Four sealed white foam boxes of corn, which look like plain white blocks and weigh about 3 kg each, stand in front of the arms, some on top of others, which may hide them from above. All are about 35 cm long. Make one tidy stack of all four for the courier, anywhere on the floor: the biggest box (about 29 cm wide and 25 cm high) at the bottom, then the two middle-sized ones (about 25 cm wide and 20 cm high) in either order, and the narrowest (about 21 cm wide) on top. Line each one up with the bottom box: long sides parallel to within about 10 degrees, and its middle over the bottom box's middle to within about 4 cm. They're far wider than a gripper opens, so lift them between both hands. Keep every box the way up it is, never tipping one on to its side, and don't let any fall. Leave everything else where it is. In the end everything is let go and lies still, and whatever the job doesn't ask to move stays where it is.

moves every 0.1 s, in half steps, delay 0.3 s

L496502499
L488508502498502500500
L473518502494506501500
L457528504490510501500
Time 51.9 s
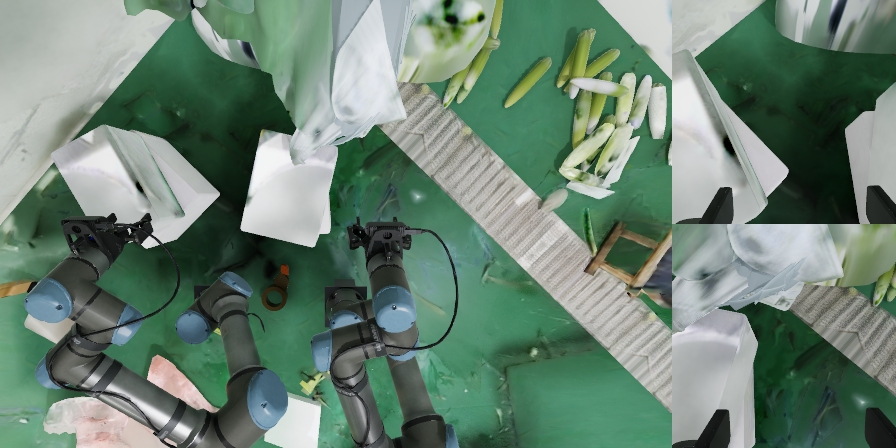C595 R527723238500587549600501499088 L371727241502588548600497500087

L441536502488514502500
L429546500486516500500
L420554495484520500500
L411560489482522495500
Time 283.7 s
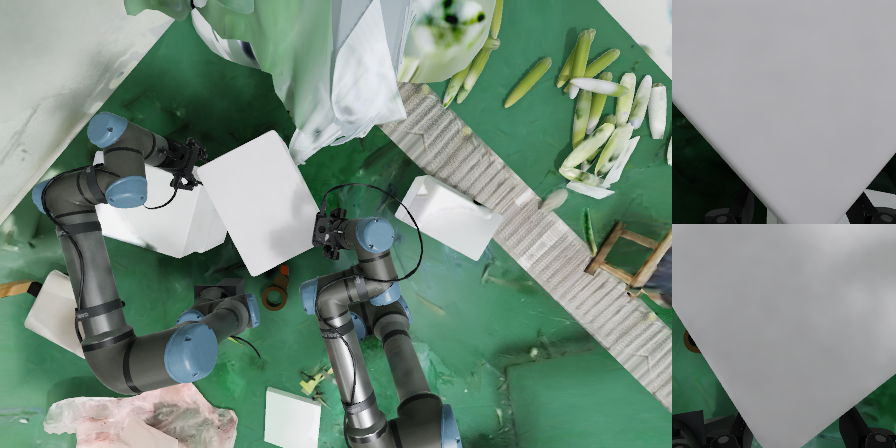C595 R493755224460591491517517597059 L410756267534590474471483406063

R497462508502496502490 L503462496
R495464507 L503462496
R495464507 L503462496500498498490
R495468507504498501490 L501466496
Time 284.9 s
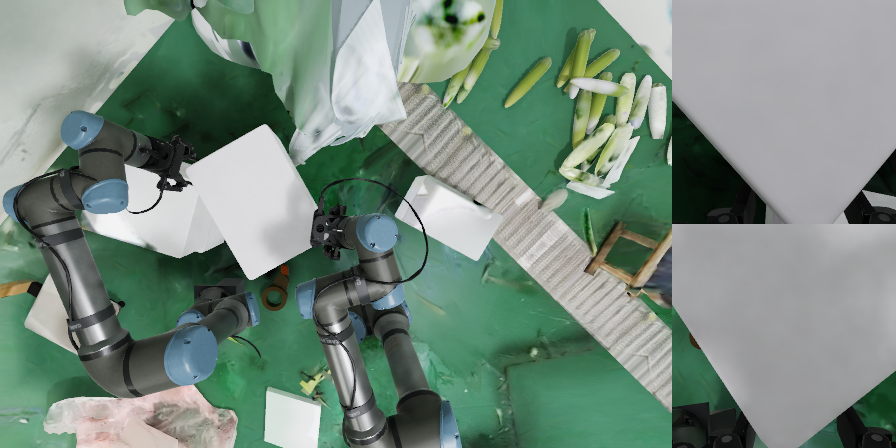C595 R494742226462592491514516598057 L408743267535590476475485405061

R494494501 L507494497
R496494501 L507494497
R496494501 L507494497
R496494501 L507494497
R494494501 L507494497
R494494501 L507494497
R494494501 L507494497
R494494501 L507494497
R494494501 L507494497
R494494501 L507494497
R493492503 L505492497
R493488503 L505490497
R493482505502498502490 L503484496500498500490
R493480507 L500480498
R490476511502496502490 L498476498500496498490
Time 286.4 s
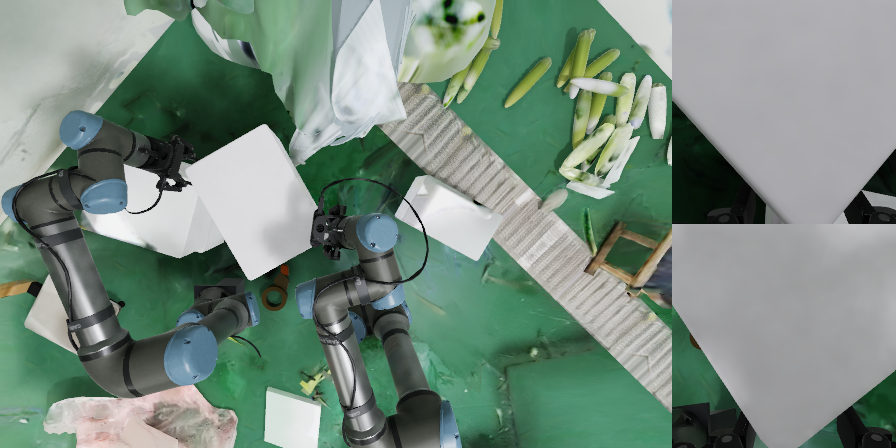C595 R494742226462592491514516598057 L408742267535590476475485404061

R490474513 L496474497
R488472514502494500490 L492472499500496498490
R486470516502494500490 L490470499502496498490
R481472520502492500490 L484472500500494498490
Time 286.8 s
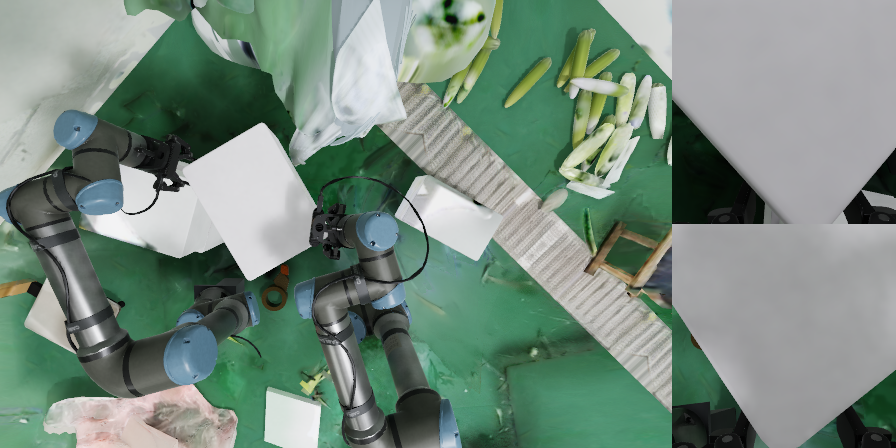C595 R493739227462592490512516598056 L406740267536590477476484404061

R481474522502494502490 L482474499500494498490
R479478523502494502490 L482476501500494498490
R479480521502494502490 L480482501502494498490
R475482523502492502490 L478484501502494498490
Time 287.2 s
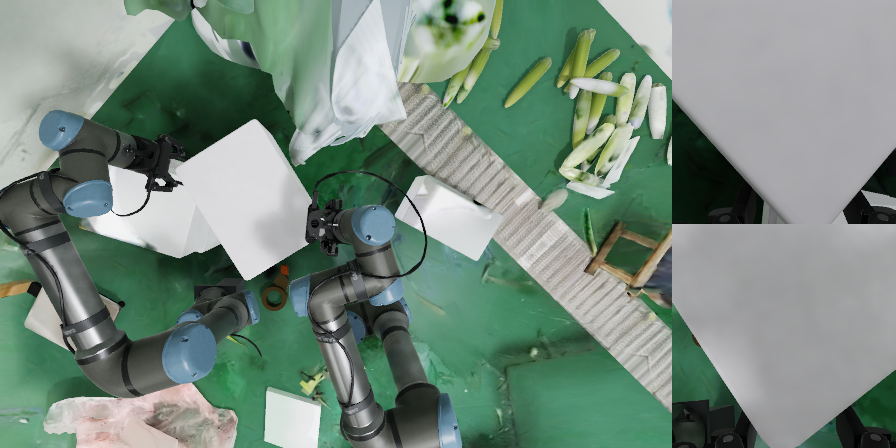C595 R491735231463592489509515598056 L403735267537590478479485403060

R475484523502492502490 L478486501502494500490
R474486525502492502490 L478486501502494500490
R475488523502494502490 L478488501500494500490
R474490525504492501490 L476488501500494498490
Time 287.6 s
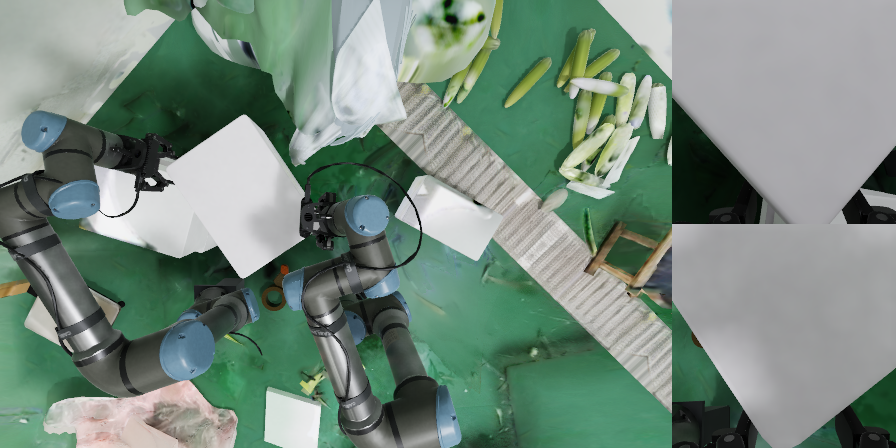C595 R488732235463592488505515599055 L398733268538590480483486402060

R473492522502494500490 L476490501500494498490
R472492524502492500490 L476494501502494498490
R474492525502494502490 L477494503502494498490
R474494525502492502490 L477496503502494498490
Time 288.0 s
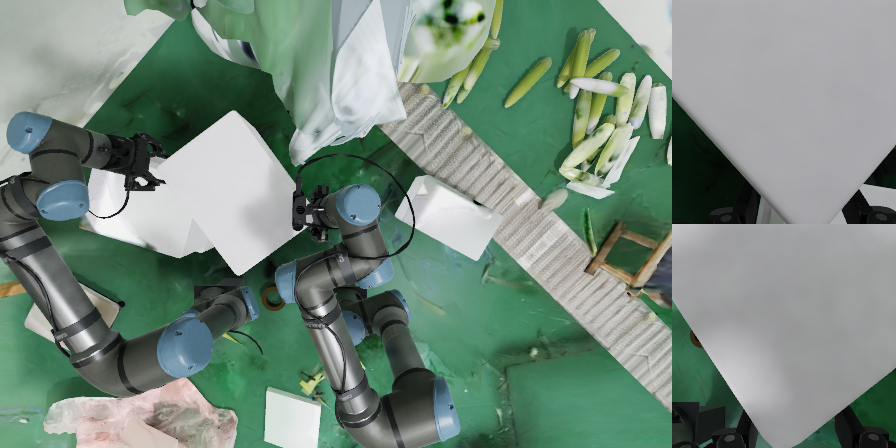C595 R484731239464592487501514599054 L393732268538590482487486402059

R473494522502494502490 L477494503502494498490
R471494522502494502490 L476496501500494500490
R473496522502494502490 L478496501500494498490
R472496524504492503490 L475498503500494498490
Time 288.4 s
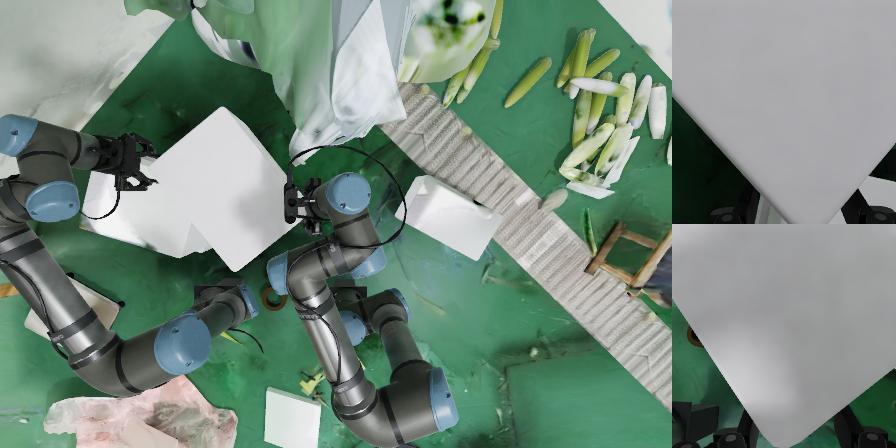C595 R480731243464592485497514599053 L388732269539591484491486401059

R473496522504492503490 L477498503502494498490
R480494513 L488498502
R480496513 L490498501502496500490
R480496515502496500490 L488496500
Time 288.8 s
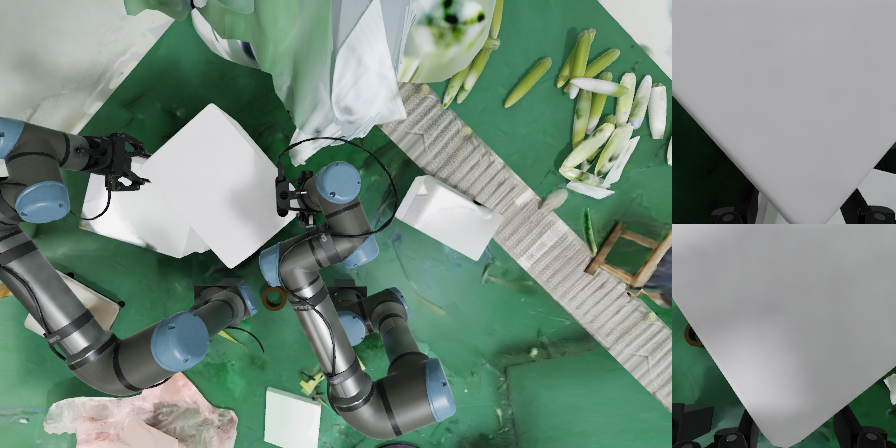C595 R476731247465592485493514599052 L383732269540590486495487401058

R479496517 L486496500500496500490
R480494515 L490496499500496498490
R480496511502496502490 L490498499
R480494513 L490498501
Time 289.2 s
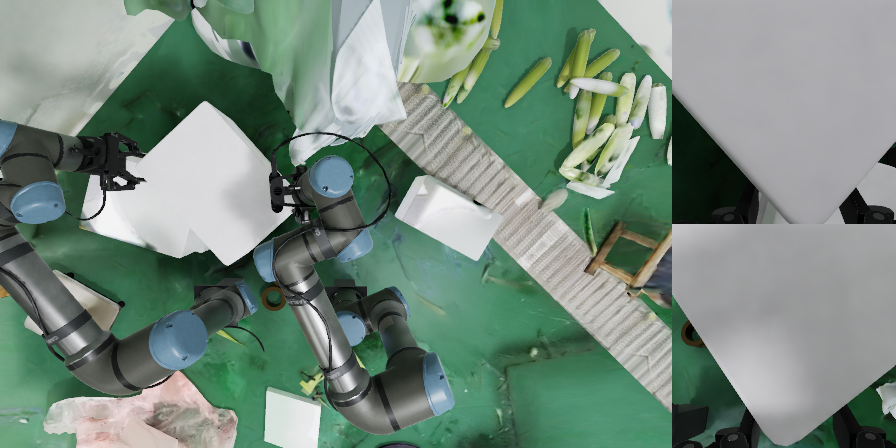C595 R474732249466593484491513599052 L379732270540591487497487401057

R482494510 L494496501502498498490
R484494510502496502490 L496496499
R485496508 L496498499
R484496510 L496496499500498500490
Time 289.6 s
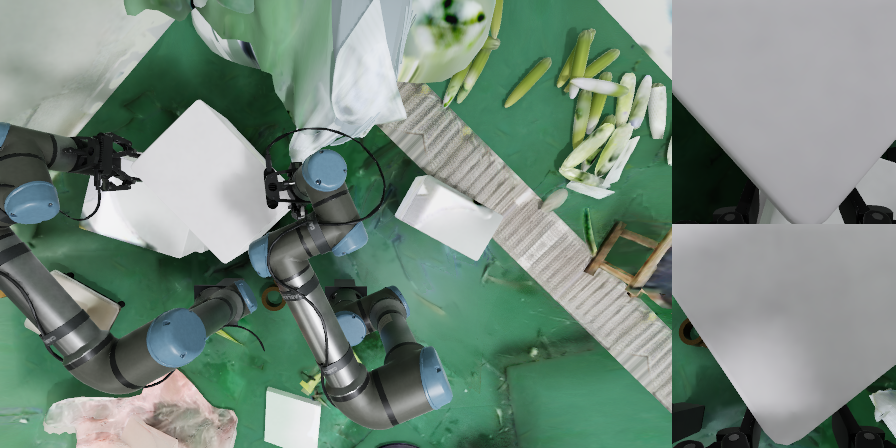C595 R472732251466593484489513599051 L377732270541591488499487401056

R483494508 L496496499
R482494510502498502490 L496496501500496500490
R485494508 L498496500
R487494506 L500496500
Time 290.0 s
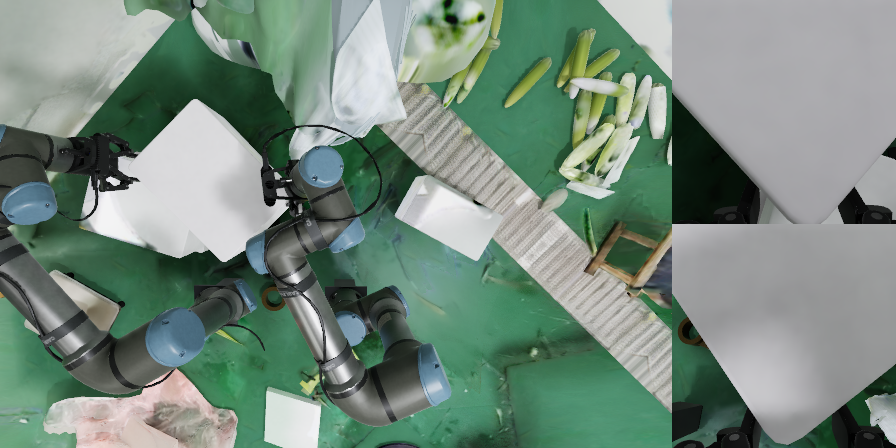C595 R471732253466593483488513598050 L375732270541591488500487401056

R487494504502496502490 L502496500
R487494506 L500496500
R487494504
R487494504 L500496498502498498490
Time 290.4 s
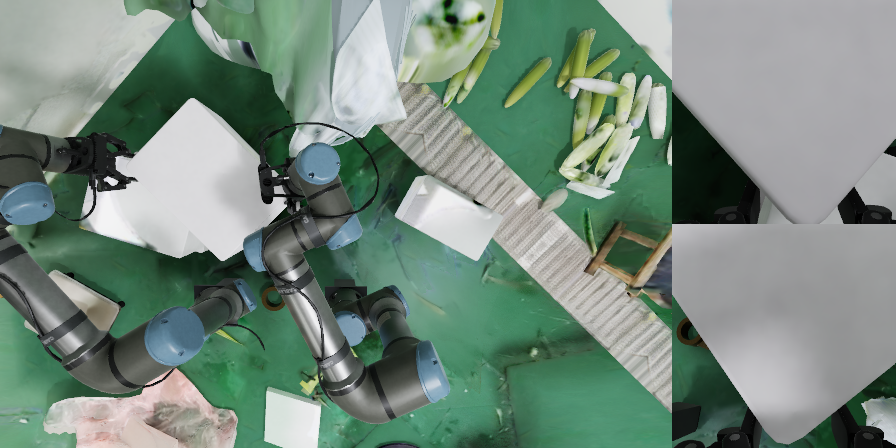C595 R469732254466593483487513598050 L374733270540591489502487401055

R487494504 L502496498
R487494504 L500496500
R490494503 L504496501
R488494502 L504496501
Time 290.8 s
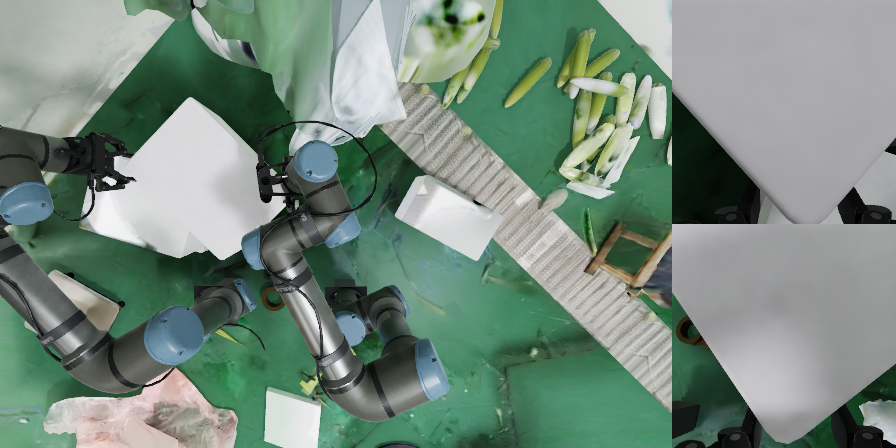C595 R469732254467593483486513598049 L373733270541591490503488401055

R487494504 L502496500
R487494506502498502490 L502496500
R487494506 L502496500
R487494504 L502496498
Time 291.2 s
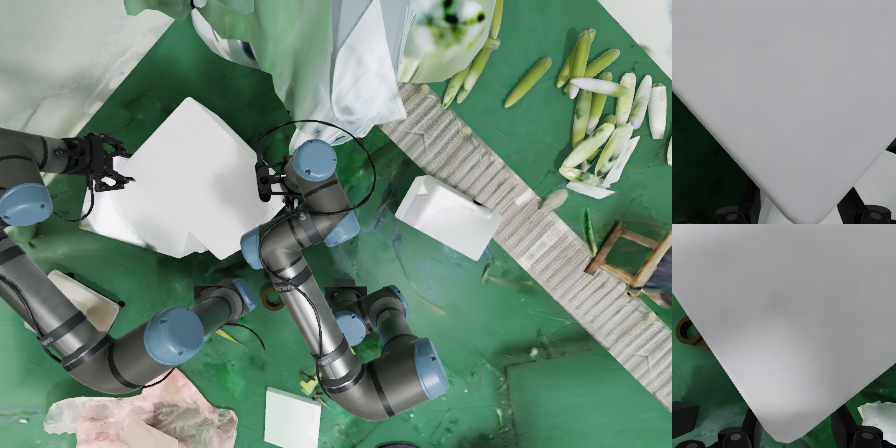C595 R468732255467593483486513598049 L372733270541591490503488401055

R488494502 L502496498
R487492504 L502496498500498498490
R490492503 L504496499
R490492503 L506496499
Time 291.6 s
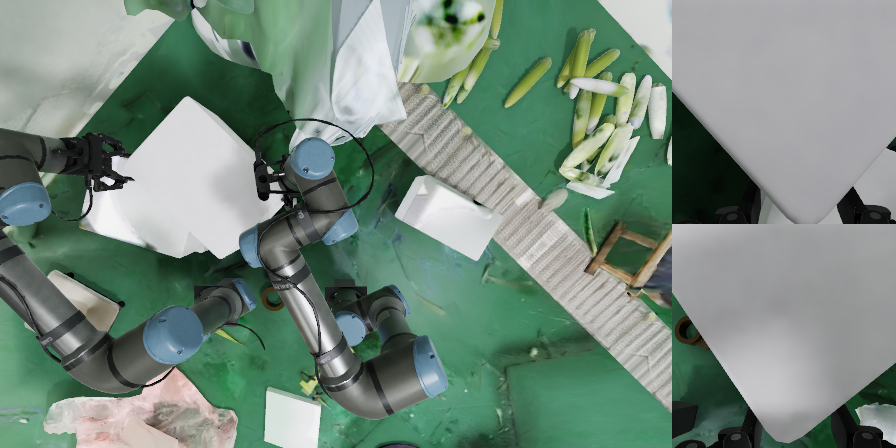C595 R467732255467593483486513598049 L371733270541591490503488401054

R492494501 L508496499
R492494501 L508496499
R492494501 L508496499
R492494501 L508494499
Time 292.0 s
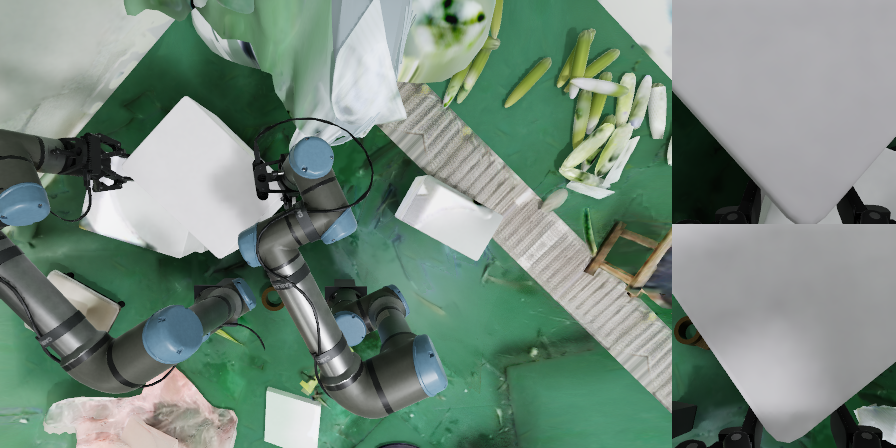C595 R467732256467593483485513598049 L371733270541591491504488401054

R492494501 L508494499
R492494501 L508494499
R492494501 L508494499
R492494501 L508494499
R492494501 L508494499
R492494501 L508494499
R492494501 L508494499
R490494503502498502490 L506494499
R487494504 L502494500
R483494508502496502490 L498496500
R480494509 L496496499500498498490
R478494513502494502490 L492498501
R476494513501494504490 L488498500500496498490
R471496516502494502490 L484498502500494498490
R469496518500494502490 L482496499502494498490
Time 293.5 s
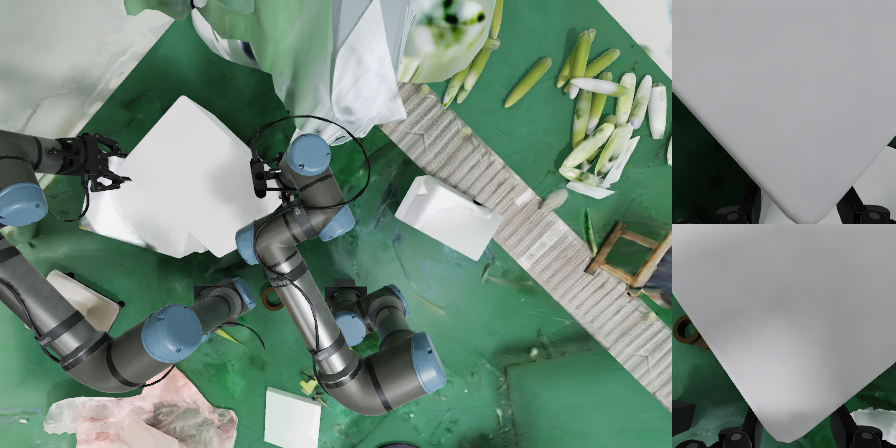C595 R465732257467593483484513598049 L369733270541591491505488401054

R469494522502494502490 L480498501502494498490
R469494520502492502490 L482498501502494498490
R467494518502494502490 L480496501
R467494518502494502490 L478496501500494500490
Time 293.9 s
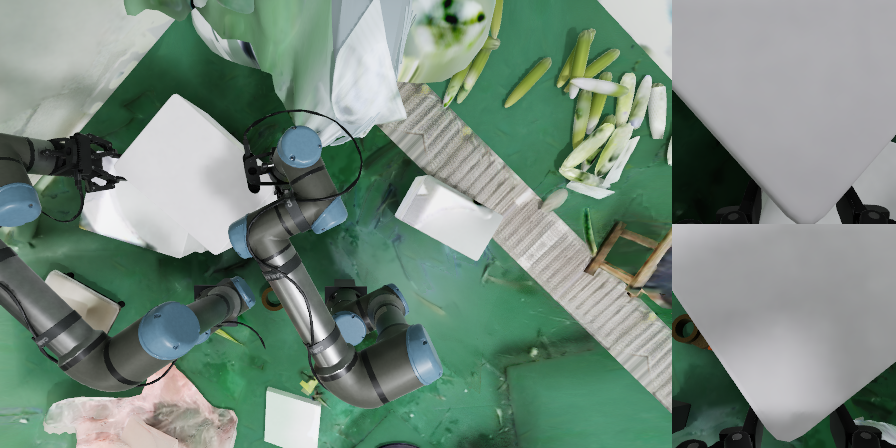C595 R462733261468593481480513597048 L364733270542591493508488401053

R465496517502494502490 L478496499500494500490
R467496518502492502490 L478498497500494500490
R465494517502492502490 L478498499502494498490
R467494516502494502490 L478498499
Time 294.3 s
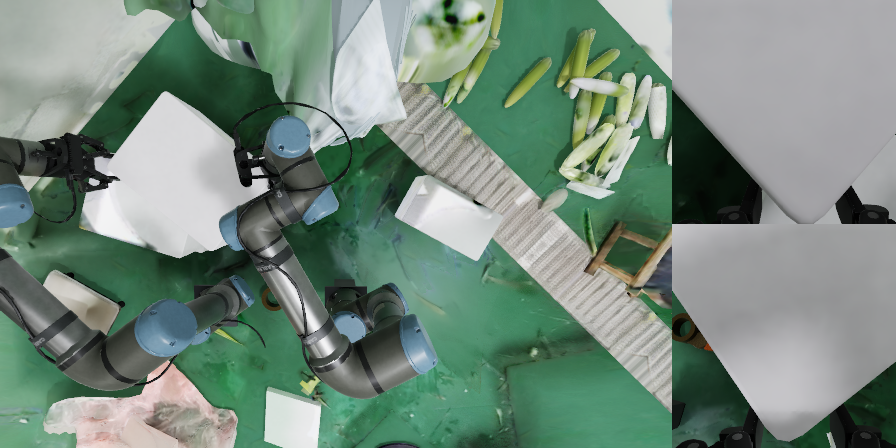C595 R457733264468593481477512597048 L360733270542591494512488401053

R466494513502494502490 L478496497502494498490
R466494513500494502490 L478496497
R464494513500492502490 L477494495500494500490
R464494513502494502490 L477494495502494500490
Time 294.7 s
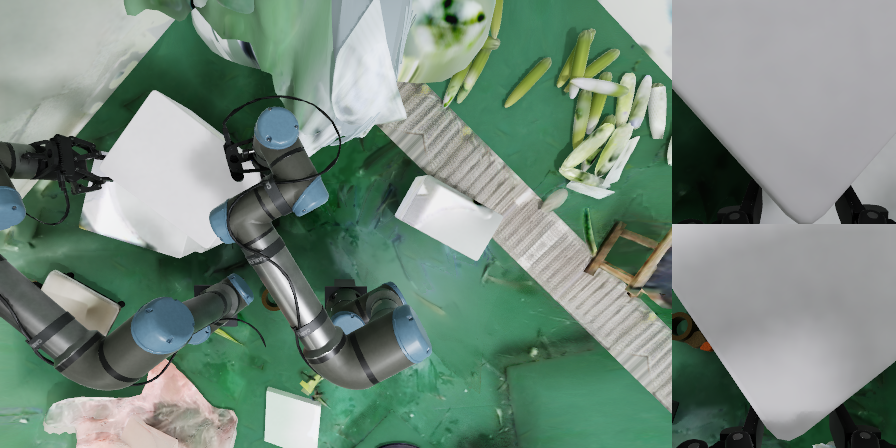C595 R452733267469593480473512596047 L355734270542591496515489402052

R462494511502494502490 L475494492500494498490
R464492511502494502490 L477496493502494498490
R464492509502492502490 L477494491502494498490
R465494507502492502490 L477496491502494500490
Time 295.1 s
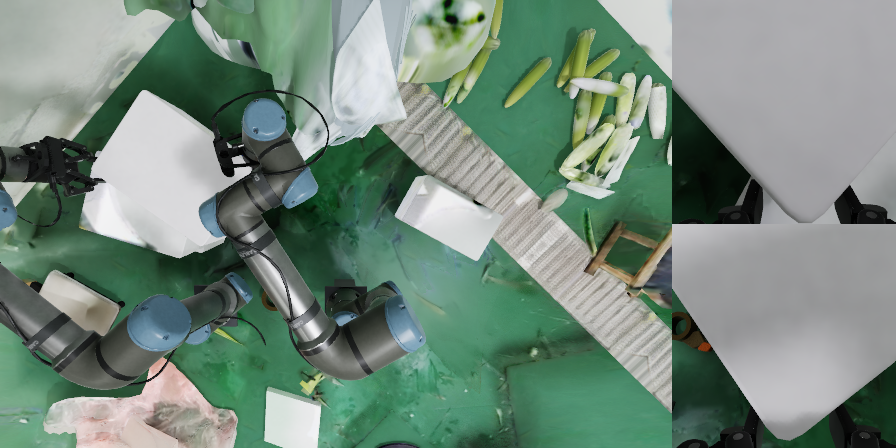C595 R447733270470593479470512595047 L349734269542591498519489403051

R463492505502494502490 L475492488502494500490
R463492505500494502490 L475492488
R463492503500494502490 L476494486500496498490
R465494503500494502490 L478494487500496498490
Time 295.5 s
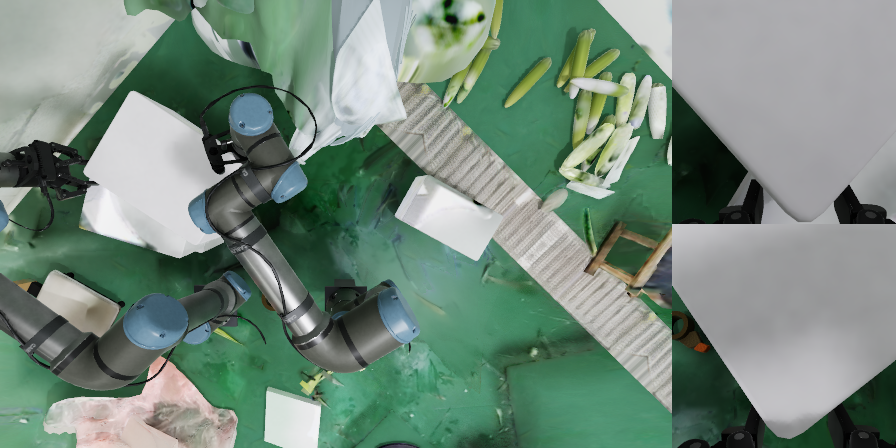C595 R442733272471593478466511593046 L344734267542591500523489403051

R474494500 L487496492
R474492498502496502490 L489494492502496500490
R474492498 L489494492
R474492498 L487494490
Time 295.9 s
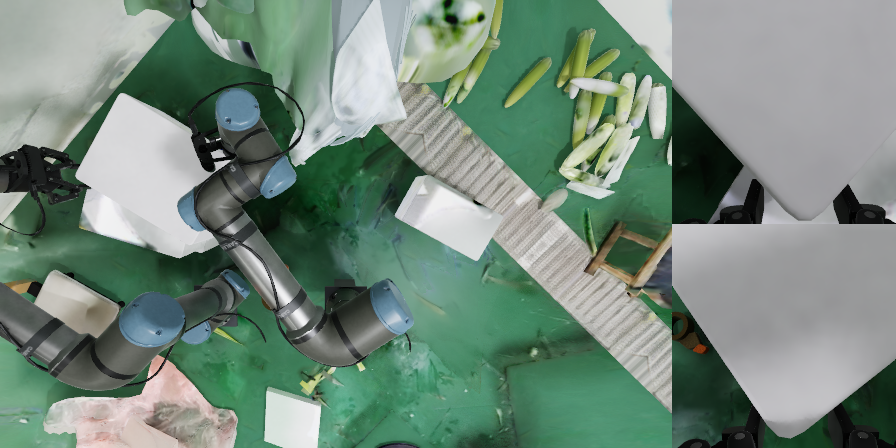C595 R437733273471593477463511592045 L339733265543591501526489404050

R476494499502496502490 L489494490500498500490
R476492499 L491494491500496498490
R474492498 L489494490
R480492497 L495494493
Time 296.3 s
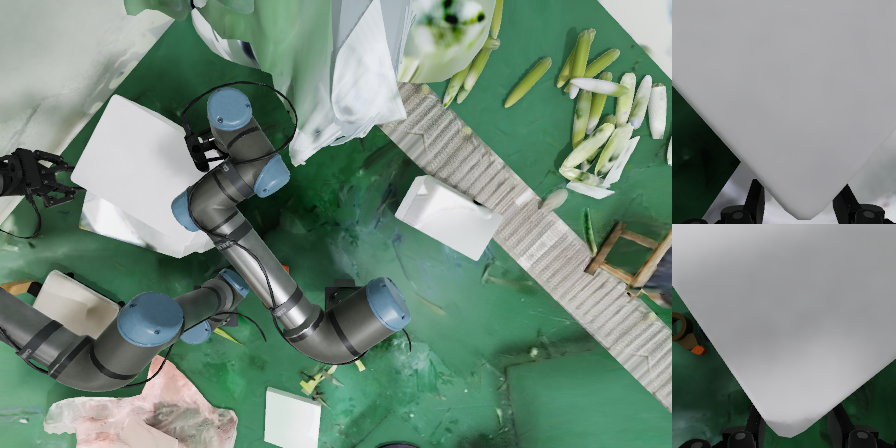C595 R435732273472593477462511592045 L336733263542591502527490404049

R482494497500496502490 L497494493
R482494497 L497492493502498500490
R480494497 L495492493
R480494495 L495492493
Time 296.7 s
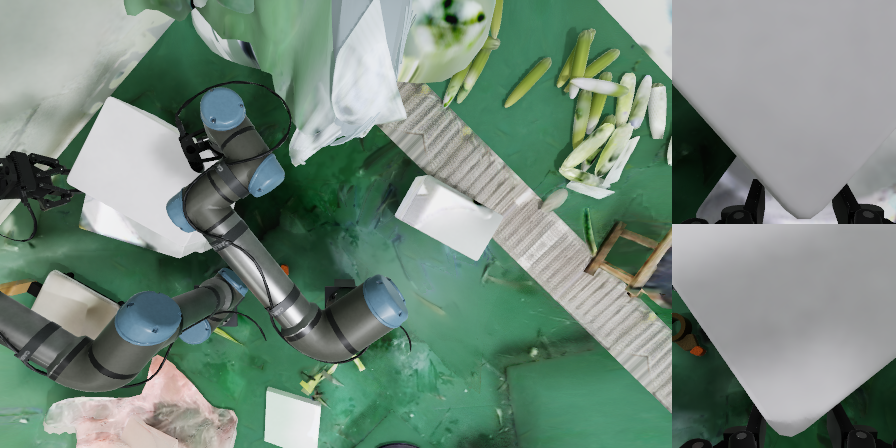C595 R432732273472593477461511591044 L334733262543590503529489405049

R480492497 L497494495
R484492496 L499494496
R484492496502498502490 L501494496
R484494496 L501496496500498498490
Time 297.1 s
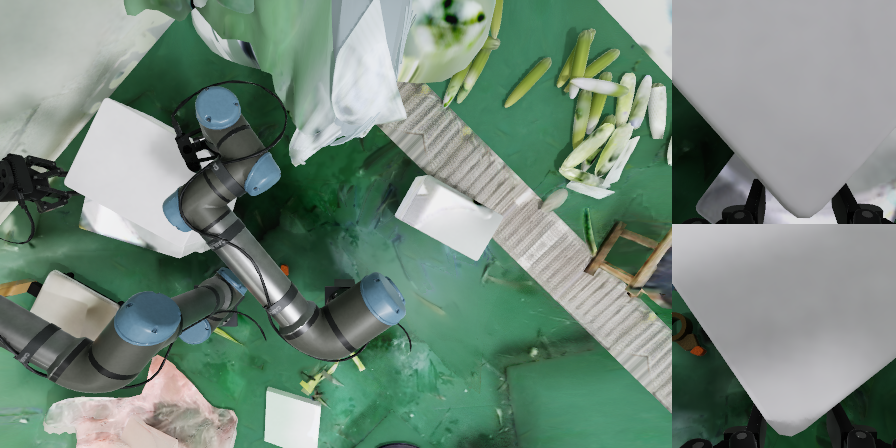C595 R430732273472593476460511591044 L332733261542591504530490405048

R484494496 L501496496
R484494496 L503494496
R486494498 L502494498
R486494498499498504490 L503494496
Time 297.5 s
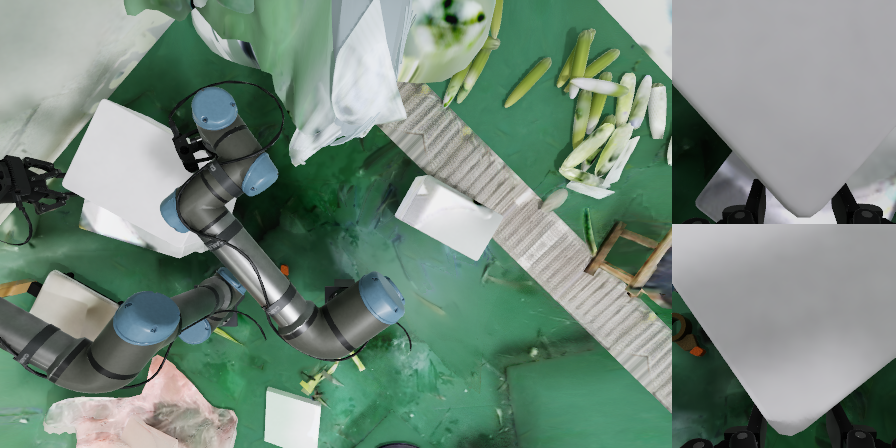C595 R429732272473593477459511591043 L331733260542591504531490405047

R486492498 L502494498
R486492496 L504496499
R486492496 L504496499
R486494496 L503496496
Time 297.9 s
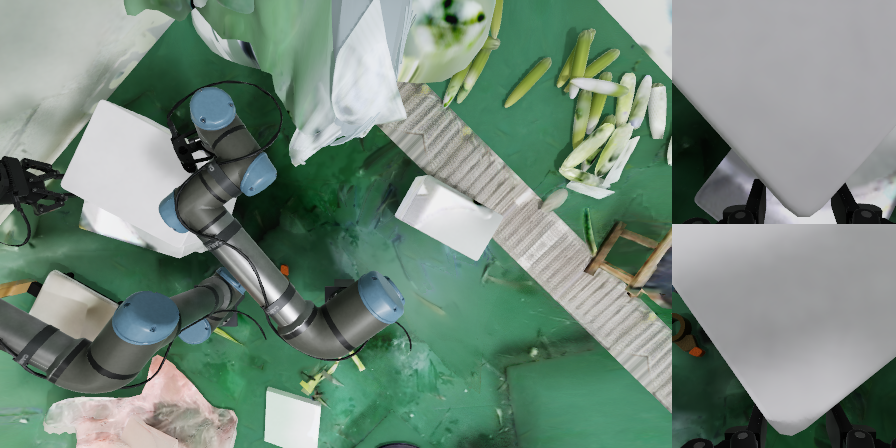C595 R428732272472593476458511590043 L330732259542591504531490405047

R484494496502498502490 L503496496502500500490
R484494496 L503496496
R486494498 L502496498
R486492496 L502494498
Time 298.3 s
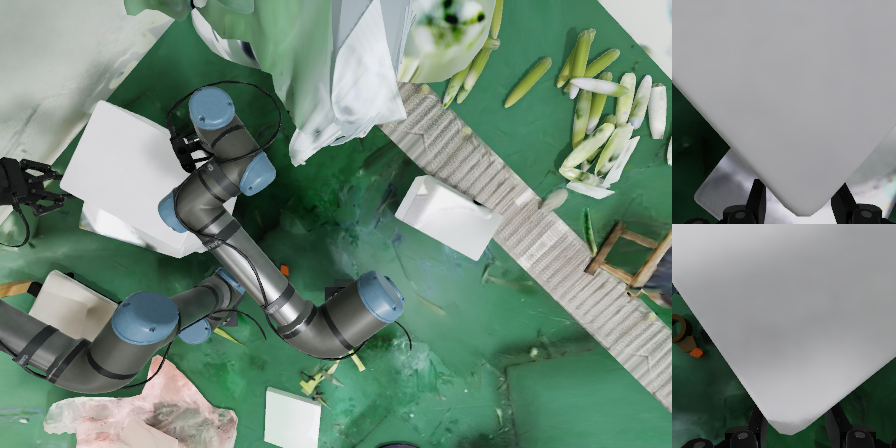C595 R428732272472593476458511590043 L329732259542591504531490405047

R486492496 L502494498500498498490
R486492496 L504494499
R488494496 L506494499
R490494497 L508496501
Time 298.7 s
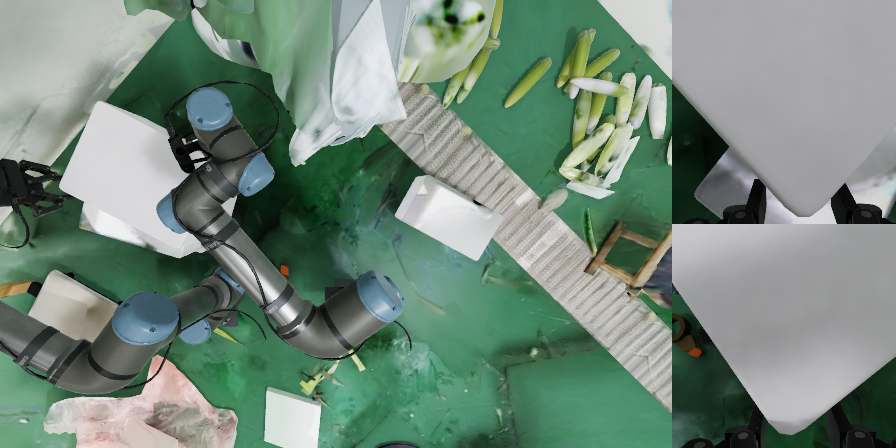C595 R427732272473593477458510590043 L329732258542591505531491406047

R490494497 L508496501
R490494497 L508496501
R490494497 L508496501
R490494497 L508496501
R490494497 L508496501
R490494497 L508496501
R490494497 L508496501
R490494497 L508494501
R490494497 L508494501
R490494497 L508494501
R488494496 L504494501
R484494496500498502490 L502494498
R480494495 L497494493
R479494495500496502490 L495496491502498500490
R475494492 L492496489
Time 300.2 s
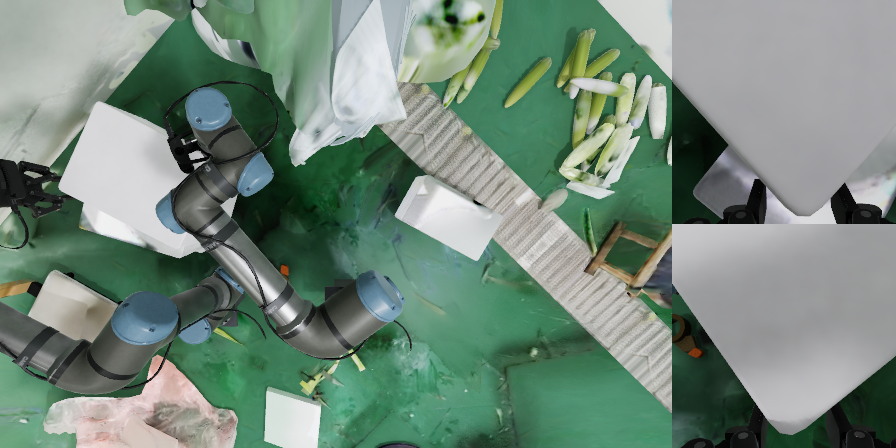C595 R426732272473593476458510590043 L328732258542591505532490406047

R473492492502496502490 L490494488
R467492491502494502490 L484492484502498500490
R465492493501494504490 L482492481502496498490
R465492491501494504490 L481494479
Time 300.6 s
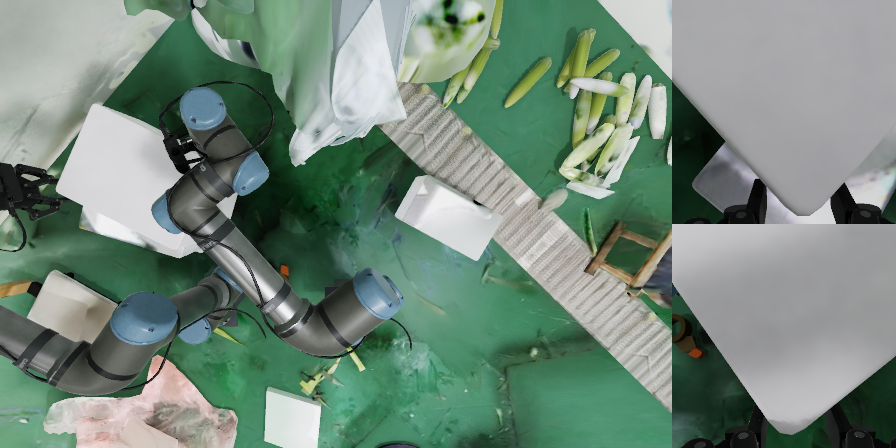C595 R424732272473593476456511589042 L326732256542591506533491406046

R465492489 L482494481500496498490
R465490489502496502490 L480494481
R465492491 L481494479500496500490
R475492492 L490494486
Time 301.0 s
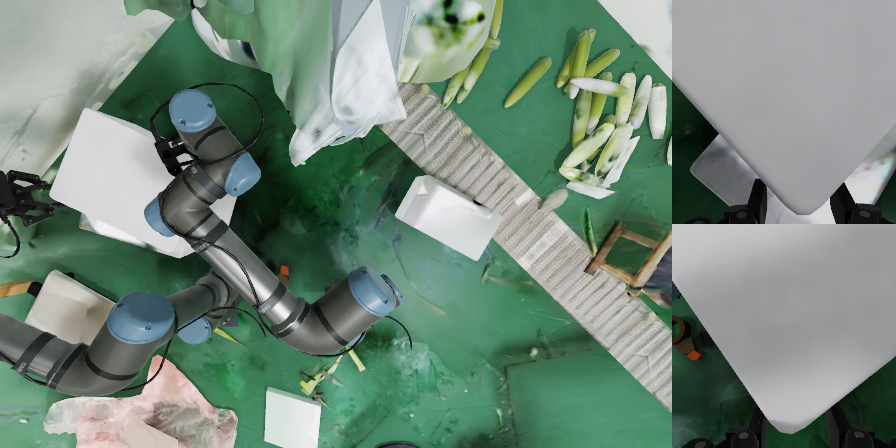C595 R419731270473593476454510588042 L321732253542591507535491407046

R475494492500496502490 L490494486502496500490
R473492490 L488494486
R465492487502494502490 L481494479502496500490
R467492487 L483494479
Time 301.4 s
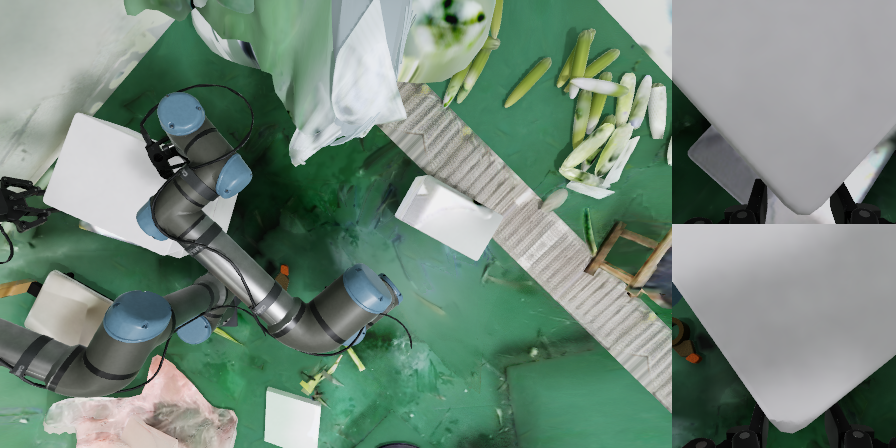C595 R416731270474593476453510588041 L318732250542591508537491408046

R465492489502494502490 L481494479502496500490
R467492489 L483494479
R467494487500494502490 L483494479502496500490
R468494485 L483494479
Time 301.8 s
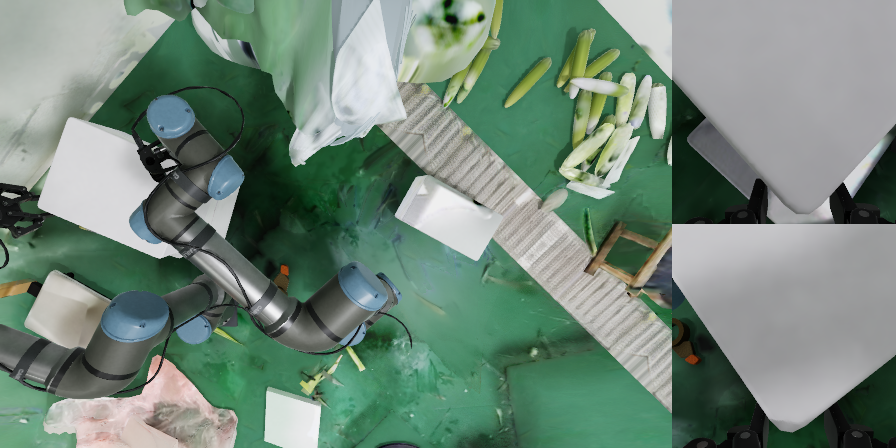C595 R411731268474593475450509586040 L313732246541591509539492408045

R465494487502496502490 L483494477500496500490
R466494485502496502490 L481494477500496498490
R465494487 L483496477
R466492485502496502490 L483496479502496498490
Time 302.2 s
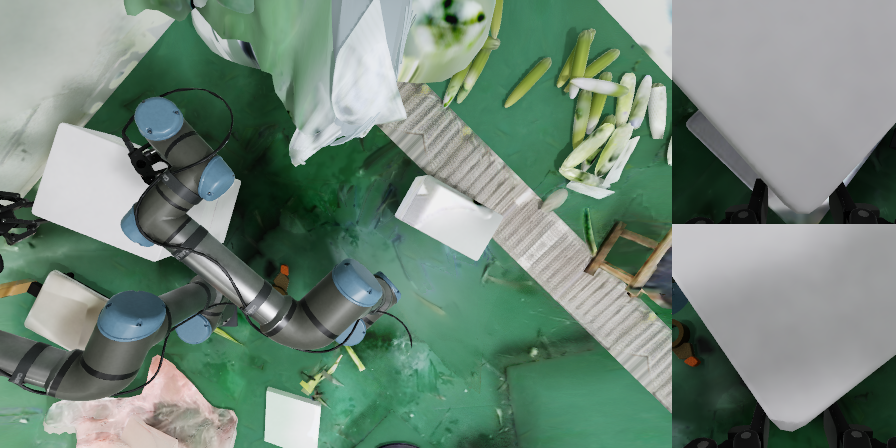C595 R406731266475593475448509585040 L309731242541591511541492409045

R467494487502496502490 L483496479
R467494487502494502490 L483498479502496500490
R467496487499494504490 L483496479
R468496485 L483498479502496500490
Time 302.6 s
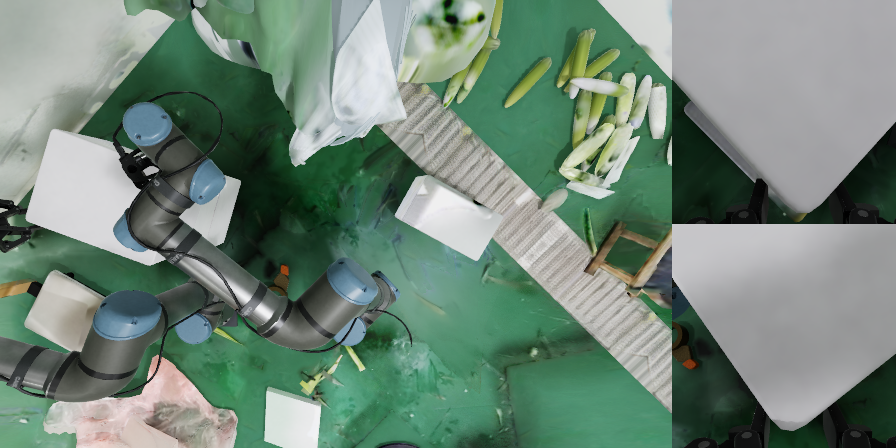C595 R401731264476594475446509584039 L305732237541590512544492411044

R476496486 L490496486
R477496489 L492498489
R479496491502498502490 L493498489
R475498488 L490500486500498500490
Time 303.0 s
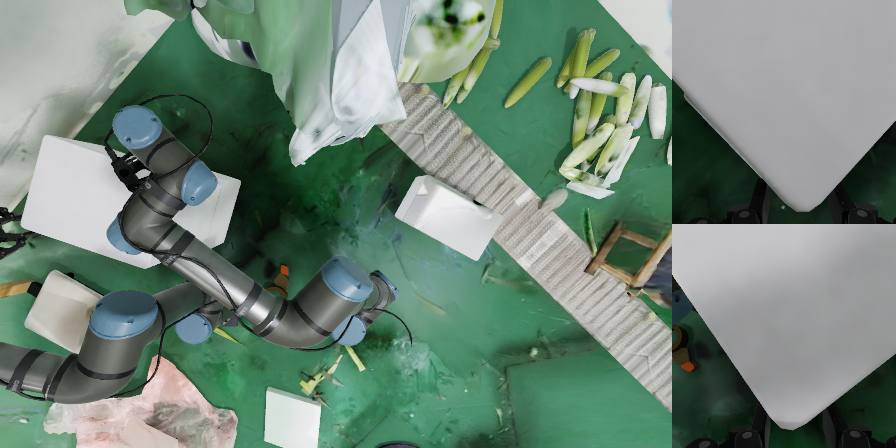C595 R397731263476593474444509583039 L301732234540590514546493411043

R477500489 L493504489
R479502489502496502490 L493506489
R481502491 L495506491
R481502491 L497504492502498500490
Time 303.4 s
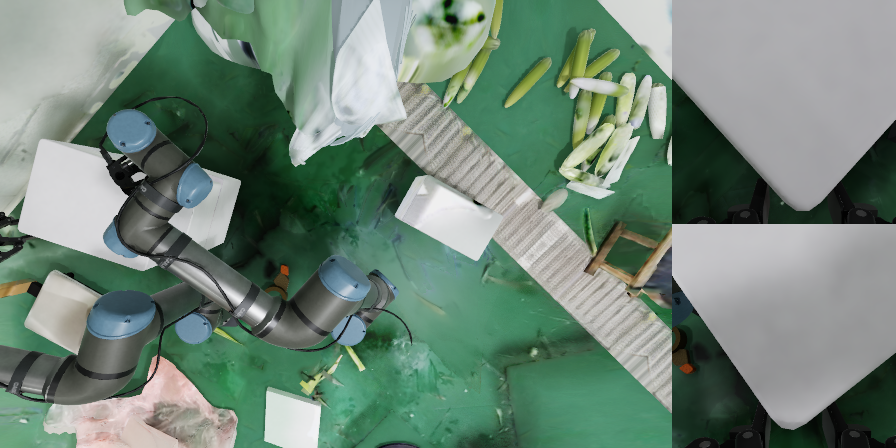C595 R395732262476594474444508582038 L299732231540591514547493412043

R485504494 L501506496
R489504494 L502506498
R491504495 L504504503
R491504493 L504504503
